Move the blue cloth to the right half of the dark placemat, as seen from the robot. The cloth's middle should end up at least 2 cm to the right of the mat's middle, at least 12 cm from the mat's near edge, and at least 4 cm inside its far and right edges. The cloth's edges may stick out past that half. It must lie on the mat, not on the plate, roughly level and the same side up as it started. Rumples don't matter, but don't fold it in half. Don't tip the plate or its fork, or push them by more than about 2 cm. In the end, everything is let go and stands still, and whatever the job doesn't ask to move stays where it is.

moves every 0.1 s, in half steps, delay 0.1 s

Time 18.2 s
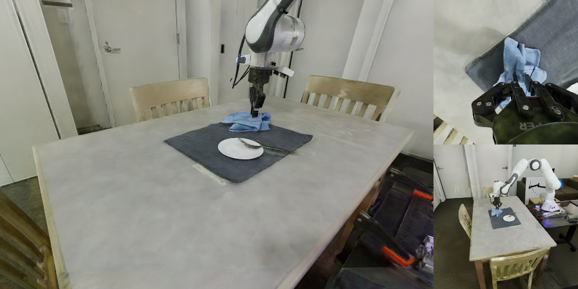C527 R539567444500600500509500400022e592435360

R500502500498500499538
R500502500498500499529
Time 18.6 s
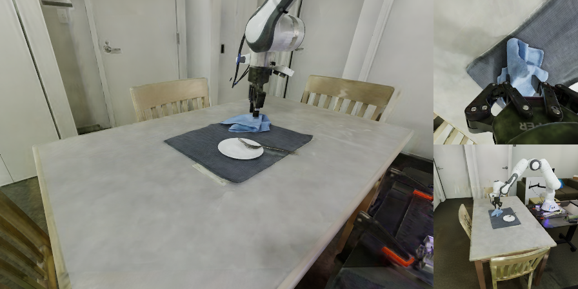C527 R539567444500600500509500400054e592435360

R501504498
R501504498
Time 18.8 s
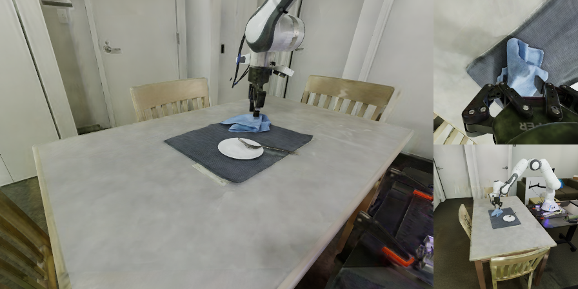C527 R539567444500600500509500400061e592435360

hold
hold
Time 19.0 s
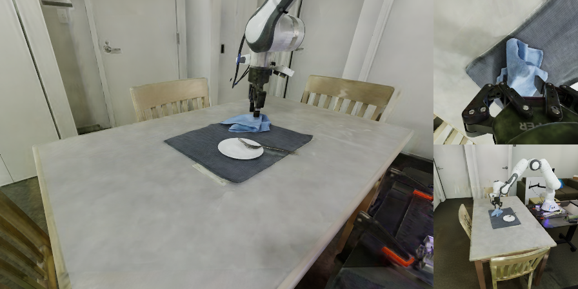C527 R539567444500600500509500400061e592436360

hold
hold
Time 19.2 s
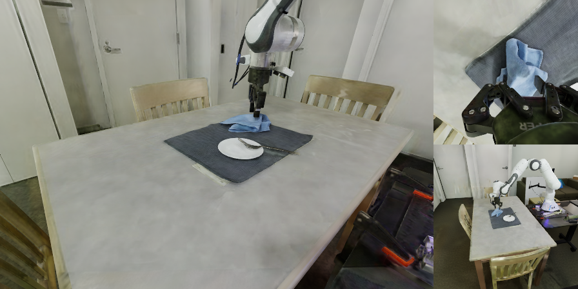C527 R539567444500600499509499400061e592436360

hold
hold
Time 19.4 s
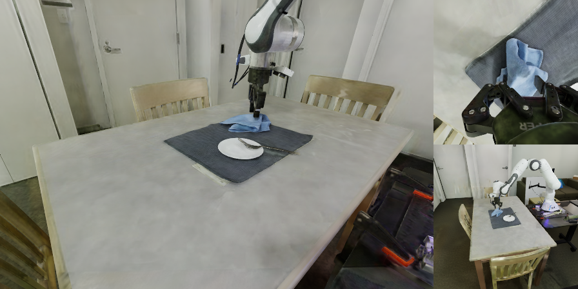C527 R539567444500600499509499400061e592436360

R500474500500500500528
R500450500500500500528
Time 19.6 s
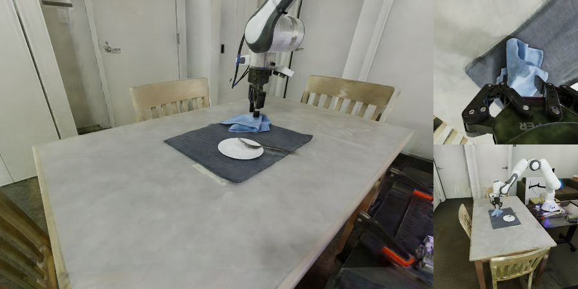C527 R539567444500600499509499400062e592436360

R501406498500500500526
R505368496500500500516
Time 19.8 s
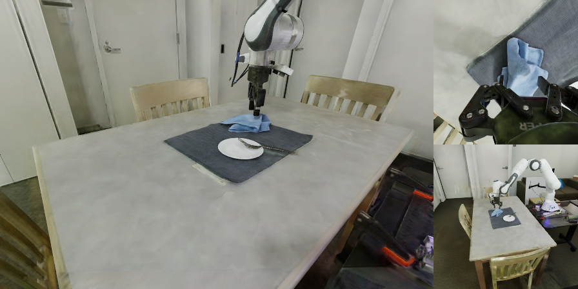C527 R539565444500600499509499400077e592435360

R507362492500500500507
R508370489
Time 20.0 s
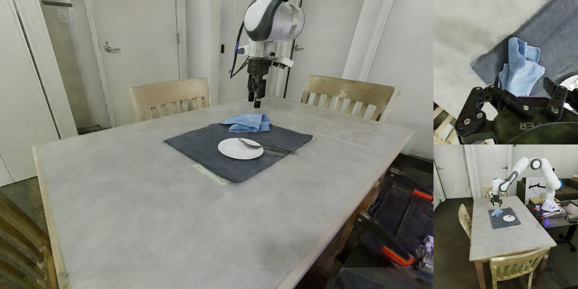C527 R538557445500600499509499400088e593432358

R511414488
R511454488
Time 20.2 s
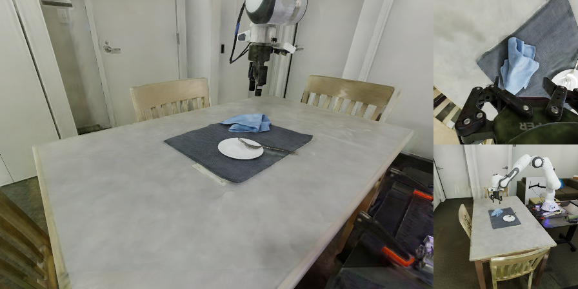C527 R538547445500600499510499400088e595429355

R513486489
R513500489
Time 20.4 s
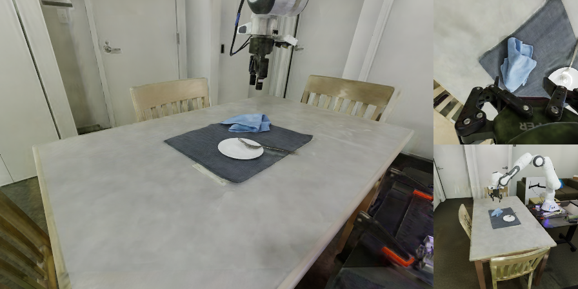C527 R538543445499600499510499400088e596427353

R512502491
R512500491
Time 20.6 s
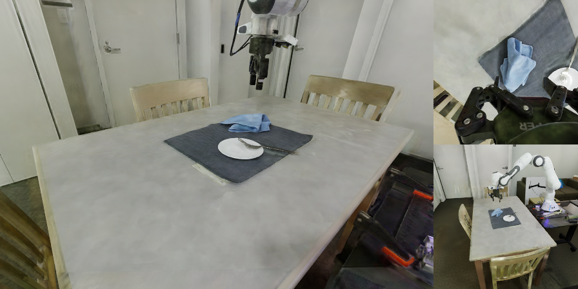C527 R538543445500600499510499400088e596427353

R509498491
R507496495
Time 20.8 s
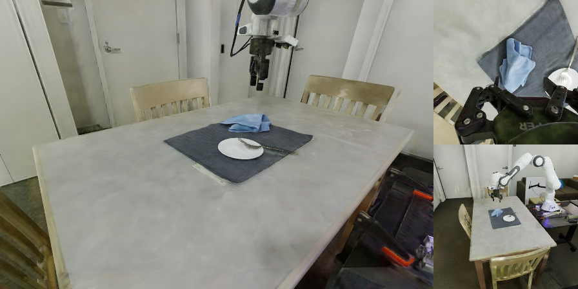C527 R538544444500600499510499400088e596427353

R505494496
R503492499
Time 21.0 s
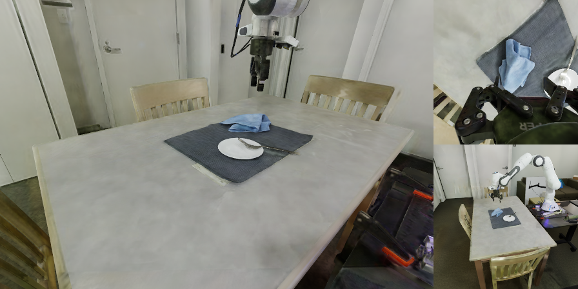C527 R539544444500600498509498400088e596427353

R502494501
hold
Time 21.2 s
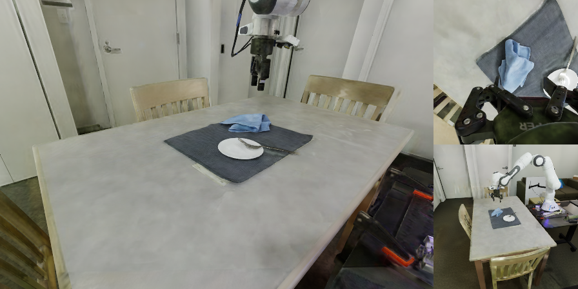C527 R539544443500600498509498400088e596426353

hold
R500502504
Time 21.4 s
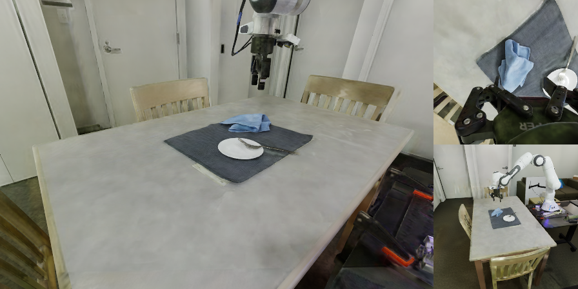C527 R539543443500600499509499400088e597426352

R500504504
R498502504
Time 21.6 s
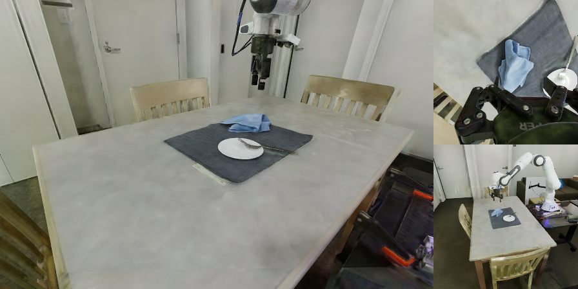C527 R539543443500600499509499400088e597426352

hold
hold
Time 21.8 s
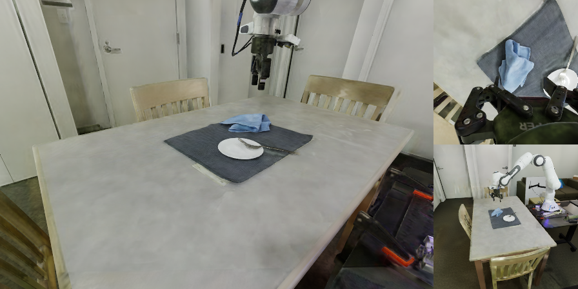C527 R539543443500600499509499400088e597426352

hold
hold
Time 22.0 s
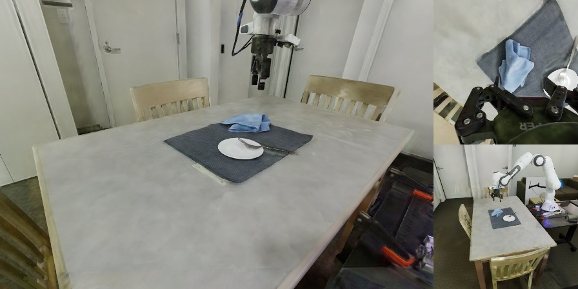C527 R539543444500600499509499400088e597426352

hold
hold
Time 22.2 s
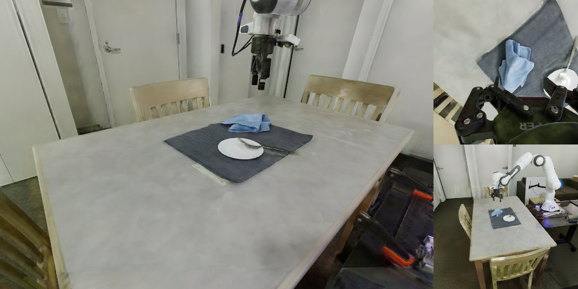C527 R539543444500600499509499400088e597426352

hold
hold
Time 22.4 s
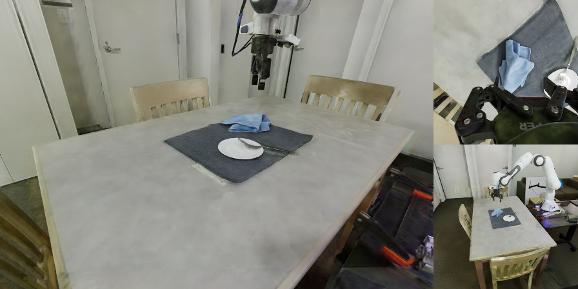C527 R539543444500600499509499400088e597426352

hold
hold
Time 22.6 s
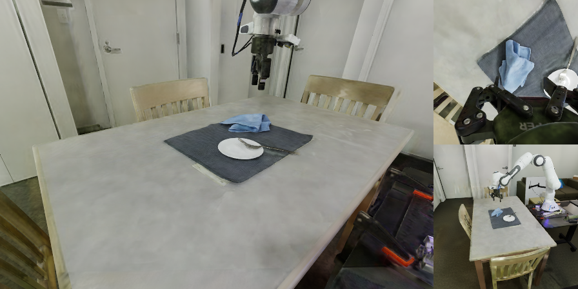C527 R539543444500600499509499400088e597426352

hold
hold
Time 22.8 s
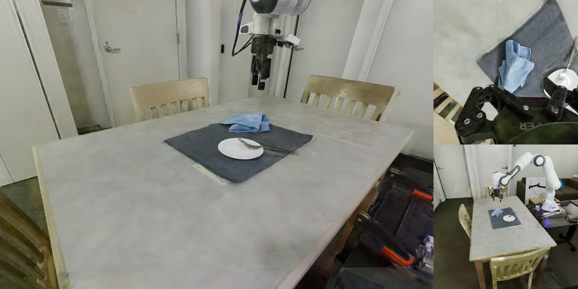C527 R539543444500600499509499400088e597426352

done
